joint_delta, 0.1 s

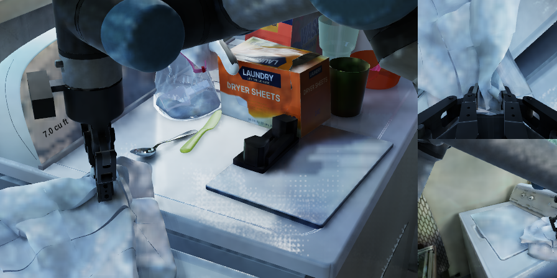R joints -203 -52 78 -115 -90 -70, 707 -158 84, -1 0 -100, 73 -68 -1, 26. Camera 205 435 567, 43 -76 -48, -87 -49 0

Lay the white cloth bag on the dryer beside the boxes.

R500498501499500500491
